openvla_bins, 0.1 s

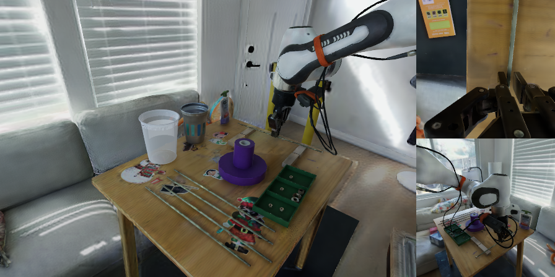R 240 -21 865, -5 85 52, -63 37 -68, 15. Camera 424, 2 -88 -48

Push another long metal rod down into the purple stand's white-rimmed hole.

120 123 113 128 128 128 67
